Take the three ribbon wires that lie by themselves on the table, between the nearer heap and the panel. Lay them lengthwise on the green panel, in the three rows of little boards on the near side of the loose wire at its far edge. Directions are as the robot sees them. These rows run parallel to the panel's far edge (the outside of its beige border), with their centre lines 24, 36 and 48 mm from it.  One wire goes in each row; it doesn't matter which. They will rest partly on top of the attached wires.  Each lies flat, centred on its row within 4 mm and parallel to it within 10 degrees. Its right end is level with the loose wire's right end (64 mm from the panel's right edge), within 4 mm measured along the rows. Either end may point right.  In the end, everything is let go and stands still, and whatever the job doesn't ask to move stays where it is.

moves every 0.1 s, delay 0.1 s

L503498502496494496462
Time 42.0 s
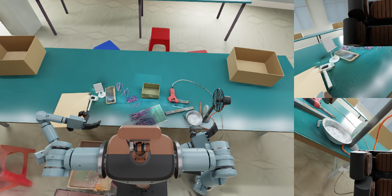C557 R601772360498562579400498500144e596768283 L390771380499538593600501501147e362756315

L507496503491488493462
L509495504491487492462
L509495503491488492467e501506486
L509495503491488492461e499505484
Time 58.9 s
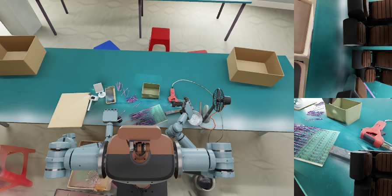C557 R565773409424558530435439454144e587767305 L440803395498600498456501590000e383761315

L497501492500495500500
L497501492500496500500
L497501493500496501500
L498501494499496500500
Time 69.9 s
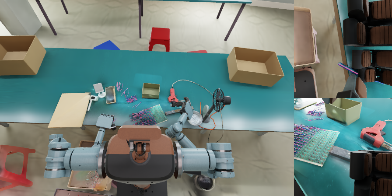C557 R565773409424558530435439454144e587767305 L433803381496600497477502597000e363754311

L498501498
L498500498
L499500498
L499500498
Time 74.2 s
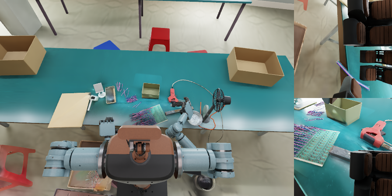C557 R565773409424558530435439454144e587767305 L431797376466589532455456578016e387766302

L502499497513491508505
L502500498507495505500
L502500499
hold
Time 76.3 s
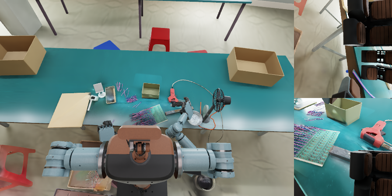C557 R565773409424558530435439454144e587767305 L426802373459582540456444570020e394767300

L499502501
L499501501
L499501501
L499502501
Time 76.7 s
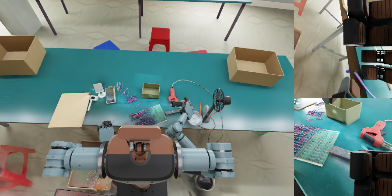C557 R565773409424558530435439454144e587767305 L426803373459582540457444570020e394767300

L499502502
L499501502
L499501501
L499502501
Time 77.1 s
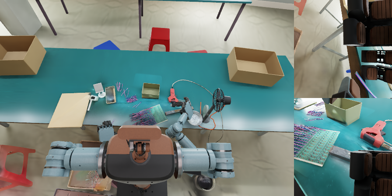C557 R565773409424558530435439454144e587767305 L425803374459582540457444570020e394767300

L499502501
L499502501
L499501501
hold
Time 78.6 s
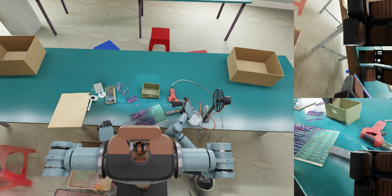C557 R565773409424558530435439454144e587767305 L425803375459582541456443570009e394767300

L500500500500500500490
L499500500500500500490
hold
hold
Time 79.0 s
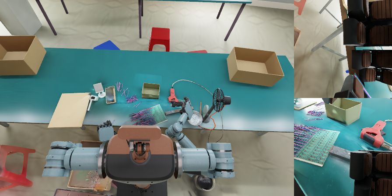C557 R565773409424558530435439454144e587767305 L425803375459582541456444570000e393767300

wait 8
L501493501
L502486502
L507485507
L511485512
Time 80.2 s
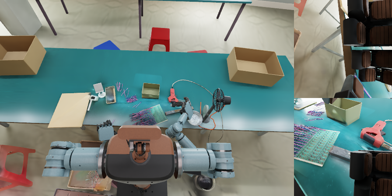C557 R565773409424558530435439454144e587767305 L425800375459582540456444570000e392767301

L516481517
L520476521
L512485513
L503496503
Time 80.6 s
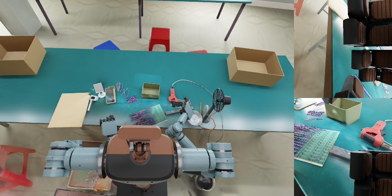C557 R565773409424558530435439454144e587767305 L432791383459582540456444570000e393766305

hold
hold
L505500503e503500501
L518499512500503500500e510500504
L534498523499506499500e518499508
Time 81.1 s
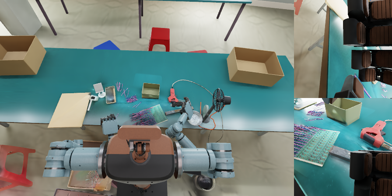C557 R565773409424558530435439454144e587767305 L434792384459582540457444571000e396766307

L546497532497508499500e526497512
L556497536495510499500e532495514
L563497537493511499500e537492515
L567498535492511499500e540489515
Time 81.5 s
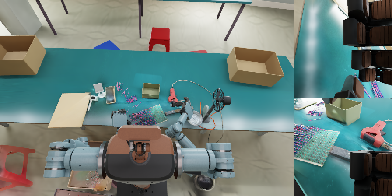C557 R565773409424558530435439454144e587767305 L456792398466585540467449580000e407764311

L567499530490512498500e541486515
L564500522489512499500e536484513
L558500515489511499500e534483511
L550501509489509499500e528484509
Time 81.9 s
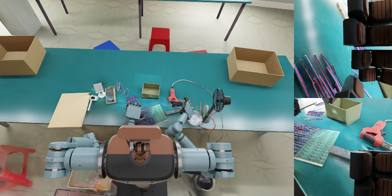C557 R565773409424558530435439454144e587767305 L484792409475591532482463591000e423759317

L538500504492507499500e522487506
L523500501495505499500e512492503
L508499500e504497501
hold
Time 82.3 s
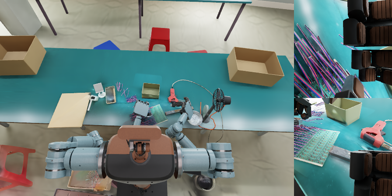C557 R565773409424558530435439454144e587767305 L498792411479595524491473596000e431754320

hold
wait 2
L502502500498502504500
L503503500496504507500
L502502500497504504500
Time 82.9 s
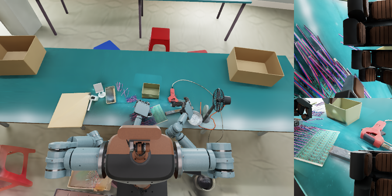C557 R565773409424558530435439454144e587767305 L499793411475594523495475597000e431754320

L501502500498502502500
L501504500498501502500
L501504500499501501500
L501502501499502502500
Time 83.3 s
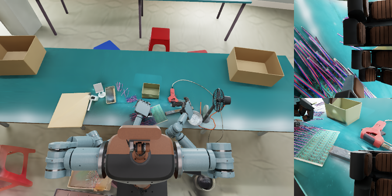C557 R565773409424558530435439454144e587767305 L500794411472594520499479598000e430755320

L501502500
hold
L500502500
L500502500
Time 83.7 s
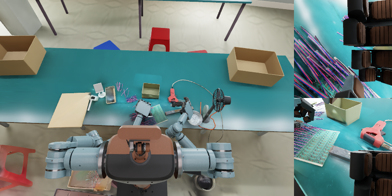C557 R565773409424558530435439454144e587767305 L500795411471594519500480598000e430755320

L500502500
L500503500
L500502500
L500502500500500501500
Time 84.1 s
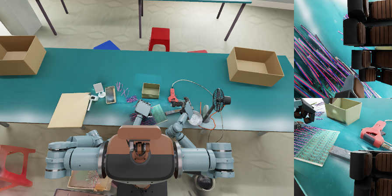C557 R565773409424558530435439454144e587767305 L500796411471594519500480598000e430754321

L500502500
L500502500
L500503500
L500503500
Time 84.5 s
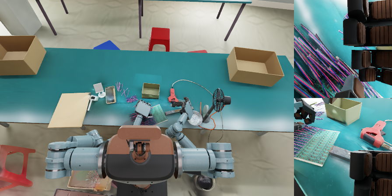C557 R565773409424558530435439454144e587767305 L500797411470594519500480598000e430754321

hold
hold
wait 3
L500500502499502500500
L499501503499503500500
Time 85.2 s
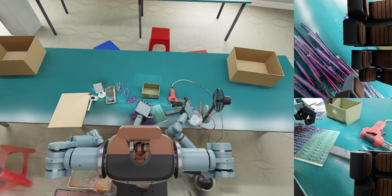C557 R565773409424558530435439454144e587767305 L500798411470594519501480598000e430754322

L498501503500503500500
L499501503501504500500
hold
hold
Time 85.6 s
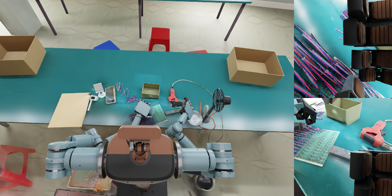C557 R565773409424558530435439454144e587767305 L500798412472594521506480598000e427754323

L500500500500500500514
L500500500499500500509
hold
hold
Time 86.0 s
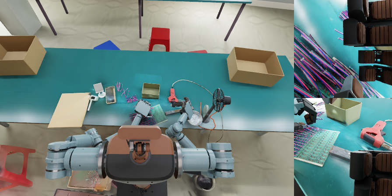C557 R565773409424558530435439454144e587767305 L500797412472594521506480598009e427754323

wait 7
L500500500500500500508
L500499500500500500508
L499499500500500500505
L500499499
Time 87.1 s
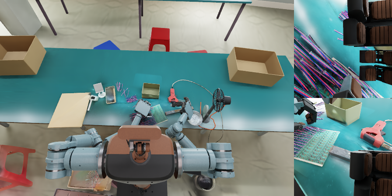C557 R565773409424558530435439454144e587767305 L500797413472594521506480598014e427754323

L500493500
L500488500
L500482500500500500484
L500476500500500500484
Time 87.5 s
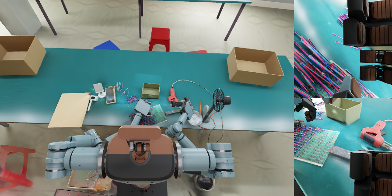C557 R565773409424558530435439454144e587767305 L500793413471593521507480598009e426755322

L500484500
L500497499
hold
hold
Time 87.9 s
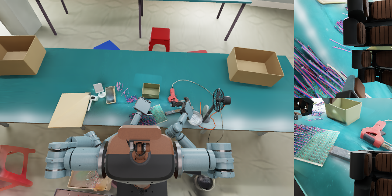C557 R565773409424558530435439454144e587767305 L500788413471593521507480598000e426757320

hold
L498501502499499499500e498500502
L491505506497499497500e492500506
L484508511494499494500e484500511
L478510516492498491500e479499516
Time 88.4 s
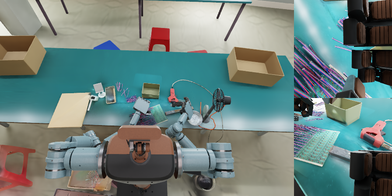C557 R565773409424558530435439454144e587767305 L497791414475595516504484599000e423757322

L474510519491497490500e476497518
L471507519492496491500e475496518
L473504517493496491500e476495516
L478503514493497493500e481495513
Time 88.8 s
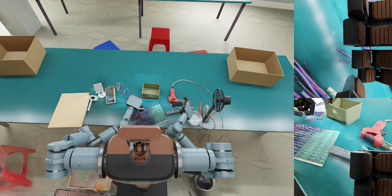C557 R565773409424558530435439454144e587767305 L486795421490599502498498600000e414756329

L487501509496499496500e489497508
L496500504e496499503
hold
hold
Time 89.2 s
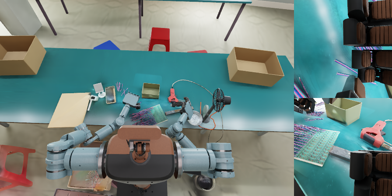C557 R565773409424558530435439454144e587767305 L482795425496600497496502600000e409754332

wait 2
L504499496500500501500
L509499492500500503500
L512499490499500503500
L512500490
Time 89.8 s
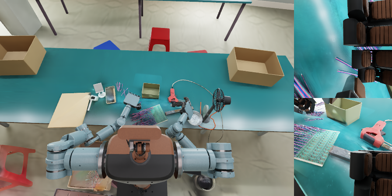C557 R565773409424558530435439454144e587767305 L484795422491600498496502600000e412755330

L512500491499500502500
L509499493
L510499493
L510501491500500501500
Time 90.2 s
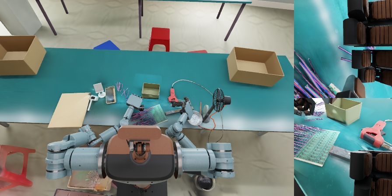C557 R565773409424558530435439454144e587767305 L488794419490599496496503600000e416755328

L511501491
L510500492
L508500493
L508500493
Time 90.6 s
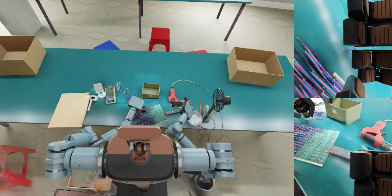C557 R565773409424558530435439454144e587767305 L492794416489599496496503600000e419755327

L506500495
L506501495
L506501495
L506501496
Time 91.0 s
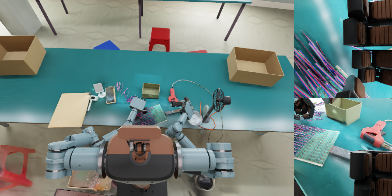C557 R565773409424558530435439454144e587767305 L495795414489599496496503600000e421755326

L505501496
L504501496
L504501497
L504501497
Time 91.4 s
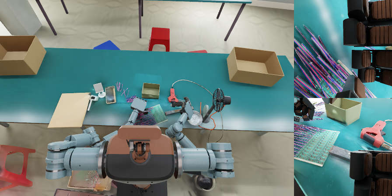C557 R565773409424558530435439454144e587767305 L497795412489599496496503600000e422755325

L503501497
L503500498
L503500498
L502500498
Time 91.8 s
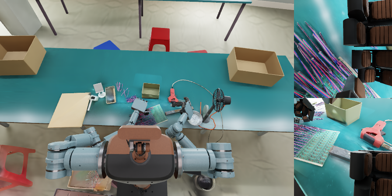C557 R565773409424558530435439454144e587767305 L498795411489599496496503600000e423755325

L502501498
L502501498
L502500498
L502500499
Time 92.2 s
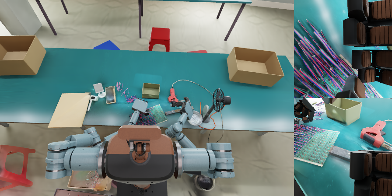C557 R565773409424558530435439454144e587767305 L499796411489599496496503600000e424755324

L502500499
L502500498
L502500498
L502501498
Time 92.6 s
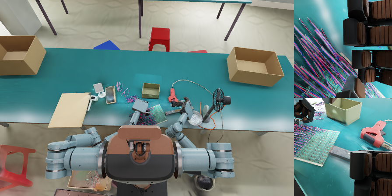C557 R565773409424558530435439454144e587767305 L499796410489599496496503600000e424755324

L502501498
L502500498
L502500499
hold
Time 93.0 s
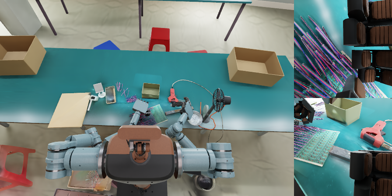C557 R565773409424558530435439454144e587767305 L500796409489599496496503600000e425755324

hold
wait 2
L501501500
L501502500
L501502500
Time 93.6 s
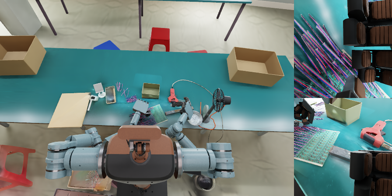C557 R565773409424558530435439454144e587767305 L500797409489599496496504600000e425755324

hold
L501501500
L501502500
L502502500
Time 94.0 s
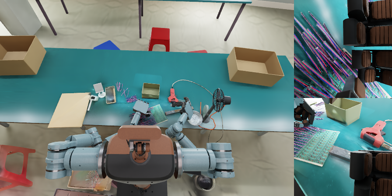C557 R565773409424558530435439454144e587767305 L501798409489599496496504600000e426754324

hold
L500501500
L500502500
hold
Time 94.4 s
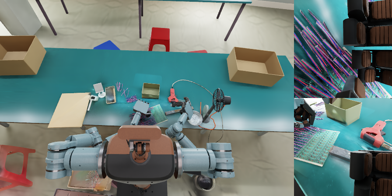C557 R565773409424558530435439454144e587767305 L501798409489599496496504600000e426754324

L500501500
L500502500
L500502500
hold
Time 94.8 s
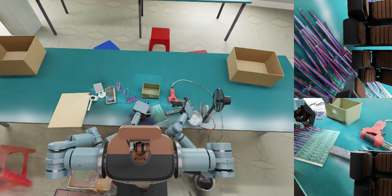C557 R565773409424558530435439454144e587767305 L501799409489599496496504600000e426754324

L501502500
L500502500
L500501500
L500502500
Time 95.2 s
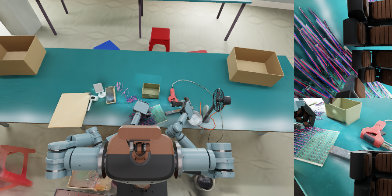C557 R565773409424558530435439454144e587767305 L501799409489599496496504600000e426754324

L500502500
L500500500
hold
hold
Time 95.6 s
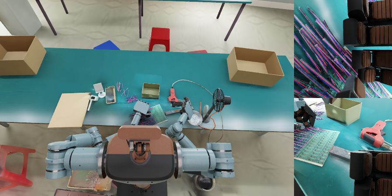C557 R565773409424558530435439454144e587767305 L501800409489599496496503600000e426754324

hold
L500501500
hold
L500501499
hold
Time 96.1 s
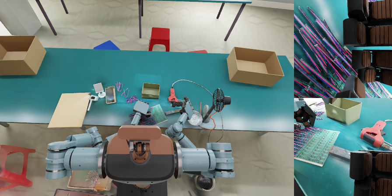C557 R565773409424558530435439454144e587767305 L501800409489599496496503600000e426754324

L501500499
L501500498500499500500
L501501498
L501501498
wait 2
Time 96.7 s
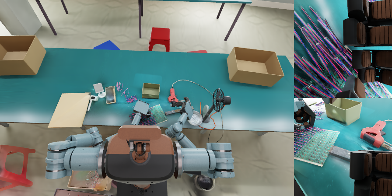C557 R565773409424558530435439454144e587767305 L501800408489599496495503600000e427754324

hold
hold
hold
hold
L501500500
L501500499
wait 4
L500498500
L500496500
